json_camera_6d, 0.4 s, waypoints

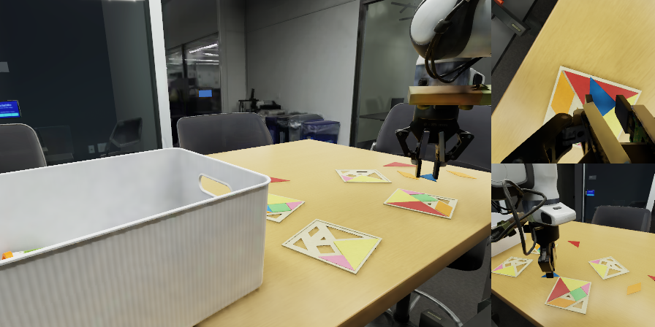R 382 18 609, 2 97 26, -92 -9 39, 28. Camera 273, -2 -97 -26
{"arm": {"position": [0.382, 0.018, 0.609], "rotation": [-0.395, 0.246, -0.885, -0.918, -0.086, 0.386], "gripper": 0.028}}

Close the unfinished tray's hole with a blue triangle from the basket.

{"arm": {"position": [0.415, 0.042, 0.650], "rotation": [-0.649, 0.206, -0.732, -0.761, -0.155, 0.630], "gripper": 0.000}}
